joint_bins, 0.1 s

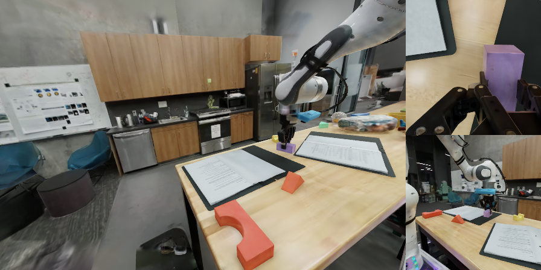R joints -9 0 -13 -133 1 134 -25, 471 -185 69, -1 2 -100, -4 100 2, 31. Camera 152 499 369, 81 -51 -30, -56 -82 -10

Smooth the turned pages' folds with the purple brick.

129 126 130 126 127 128 133 0
